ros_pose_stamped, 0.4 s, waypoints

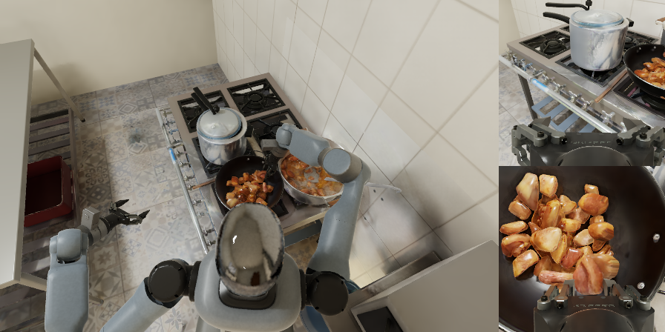R 578 -48 106, -5 25 -97, 98 22 0, 40. L 303 459 239, 76 -30 -58, -37 -93 -1, 103. Camera -139 0 1210, 57 2 -82, 7 -100 2
right_pose: {position: {x: 0.5781, y: -0.0478, z: 0.1058}, orientation: {x: -0.620, y: -0.774, z: -0.082, w: 0.100}}
right_gripper: {position: 0.0402}
left_pose: {position: {x: 0.3025, y: 0.4588, z: 0.2385}, orientation: {x: 0.871, y: -0.170, z: 0.452, w: 0.085}}
left_gripper: {position: 0.1032}

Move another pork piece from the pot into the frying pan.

right_pose: {position: {x: 0.5788, y: -0.0448, z: 0.0943}, orientation: {x: -0.620, y: -0.774, z: -0.083, w: 0.098}}
right_gripper: {position: 0.0333}
